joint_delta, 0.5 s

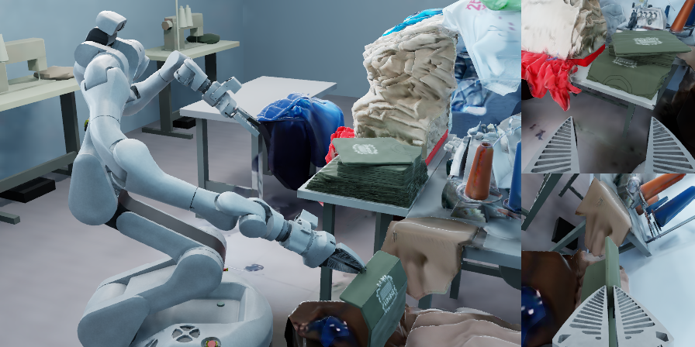R joints -49 -59 -35 -67 -4 10 17, 572 -439 24, 84 18 -52, 55 -31 78, 8. L joints 102 36 -49 -151 -107 74 51, 278 353 181, 76 0 -65, 0 -100 -1, 119. Base. Camera 337 -1857 806, -2 94 -34, 100 2 0

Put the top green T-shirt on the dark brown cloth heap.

R364440530346541427431492 B500500500
